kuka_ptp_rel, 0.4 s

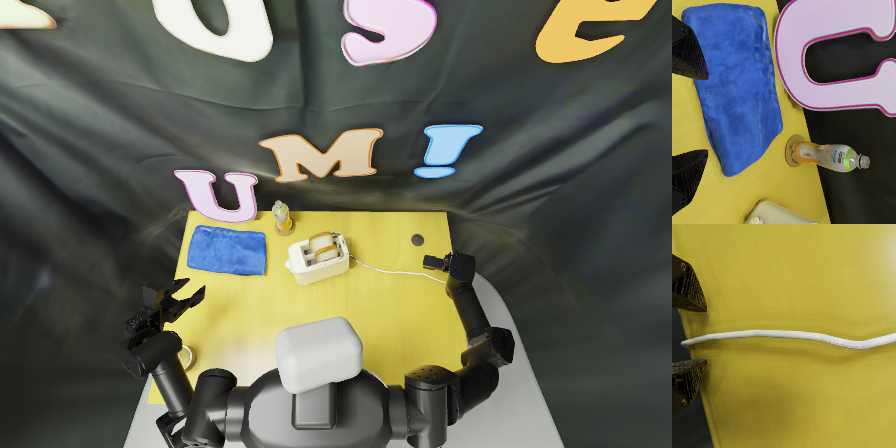R joints -28 -50 36 -71 39 27 78, 415 -529 14, -6 -20 -98, 95 -31 0, 41. L joints 14 17 44 -132 -16 55 -78, 374 440 229, 74 -32 -60, -39 -92 0, 60. Camera 50 -35 1367, 43 -1 -90, -1 -100 0

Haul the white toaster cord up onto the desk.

R: PTP_REL {A1 -0.37, A2 0.74, A3 0.18, A4 1.53, A5 0.14, A6 -0.66, A7 -0.71}
R: GRIP(40.2)
L: PTP_REL {A1 0.19, A2 0.17, A3 0.00, A4 -0.03, A5 0.53, A6 0.07, A7 0.41}
L: GRIP(59.8)
